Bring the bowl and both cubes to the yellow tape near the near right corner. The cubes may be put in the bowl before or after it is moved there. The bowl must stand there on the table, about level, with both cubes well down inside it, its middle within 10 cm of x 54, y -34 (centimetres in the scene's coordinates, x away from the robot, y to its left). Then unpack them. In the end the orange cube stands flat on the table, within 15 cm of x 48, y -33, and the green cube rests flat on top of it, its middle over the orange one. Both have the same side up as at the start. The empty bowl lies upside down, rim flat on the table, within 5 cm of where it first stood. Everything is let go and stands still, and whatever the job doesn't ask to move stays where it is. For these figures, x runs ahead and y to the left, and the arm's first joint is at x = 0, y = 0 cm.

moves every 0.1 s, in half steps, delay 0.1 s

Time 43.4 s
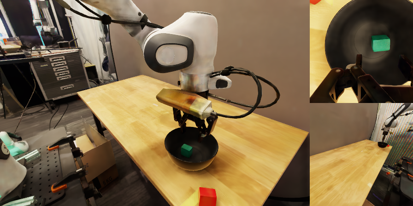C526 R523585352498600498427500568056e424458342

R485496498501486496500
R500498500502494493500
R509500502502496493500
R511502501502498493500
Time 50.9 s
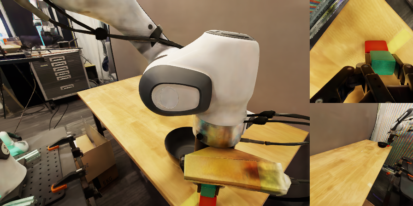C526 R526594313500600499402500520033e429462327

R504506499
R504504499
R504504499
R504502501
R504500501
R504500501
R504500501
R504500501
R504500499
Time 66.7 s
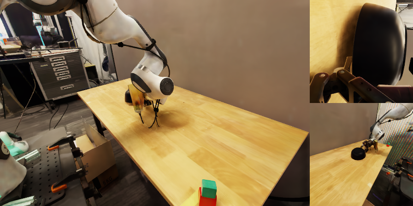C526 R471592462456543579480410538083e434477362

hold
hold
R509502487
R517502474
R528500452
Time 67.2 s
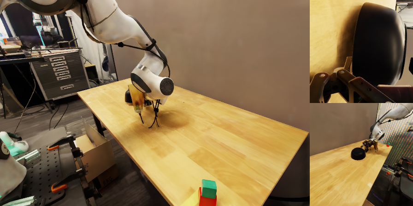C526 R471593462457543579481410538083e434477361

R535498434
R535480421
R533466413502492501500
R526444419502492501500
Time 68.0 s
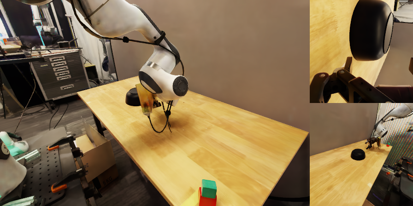C526 R485585445460543581480410538083e434473354

R481472472499492504500
R477490480497492505500
R477498484498492507500
R479498485498494507500
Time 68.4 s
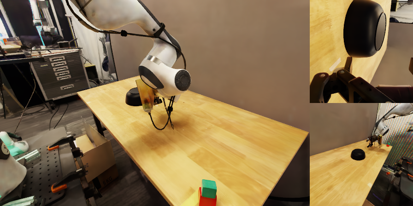C526 R485580443460543581479410538083e432469352

R482496487500494506500
R488496489499496504500
R493494492
R498494494
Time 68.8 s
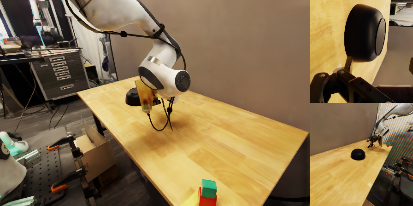C526 R483581441457543579481410538083e432469352

R498494499
R499496502
R499498502
hold
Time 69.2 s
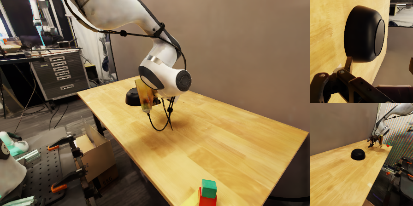C526 R483580440456543579481410538083e432469351

hold
hold
hold
hold
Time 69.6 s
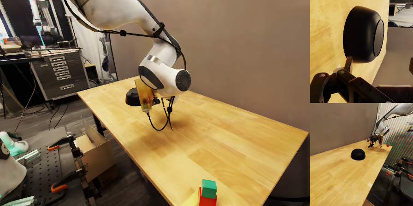C526 R483580441456543579481410538083e432469351

hold
hold
hold
hold
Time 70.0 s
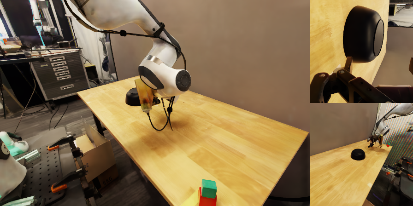C526 R483580441456543579481409538083e432469351

hold
hold
hold
hold
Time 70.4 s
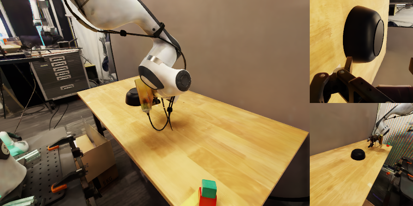C526 R483580441456542579481409538083e432469351

hold
hold
hold
hold
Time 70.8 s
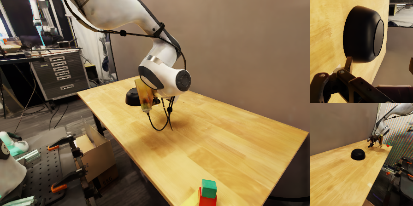C526 R483580441456542579481409538083e432469351

done
